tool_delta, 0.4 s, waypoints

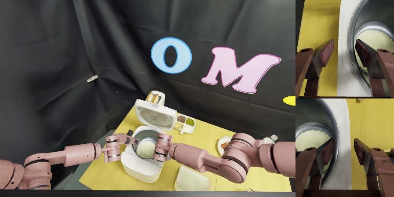R 110 840 379, 18 87 47, 93 1 -37, 40. L -93 843 457, 18 87 46, 93 0 -37, 44. Base. Camera 975, 0 71 70, 100 0 0

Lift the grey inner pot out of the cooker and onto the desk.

R498499498501500501499 L501494500499500500497 B500500500
